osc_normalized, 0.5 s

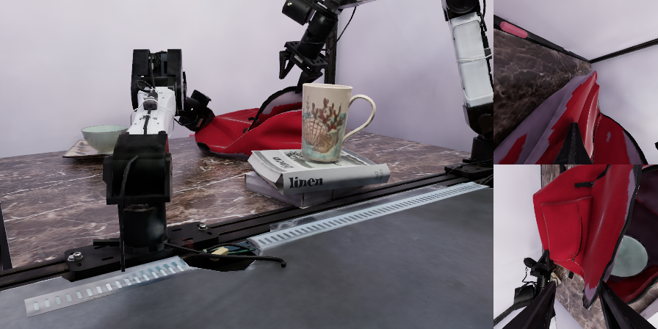R 386 -130 190, 55 12 -83, -79 -25 -56, 60. L 590 -4 81, 34 -87 -36, -21 -44 87, 0. Camera -552 563 269, 83 -49 -25, -51 -86 -1

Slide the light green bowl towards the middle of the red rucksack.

[0.036, 0.007, 0.024, 0.015, -0.015, -0.005, -0.29, 0.000, 0.000, -0.002, 0.000, 0.000, 0.000, 1.00]
